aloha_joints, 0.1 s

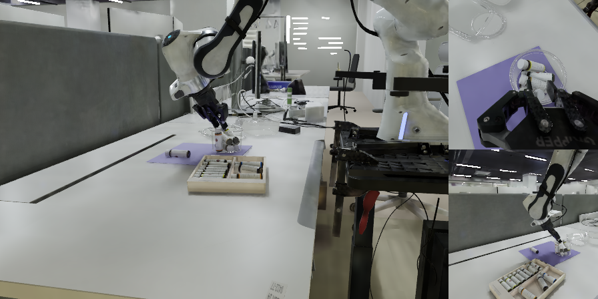R joints 30 44 -28 -103 -11 120 -50, 559 -66 92, -30 -53 -79, -87 49 1, 33. Camera 228 1377 306, 21 -96 -20, -98 -21 0
[0.529, 0.766, -0.491, -1.796, -0.192, 2.098, -0.868, 0.38]

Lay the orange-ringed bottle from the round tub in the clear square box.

[0.508, 0.763, -0.472, -1.802, -0.166, 2.129, -0.852, 0.39]
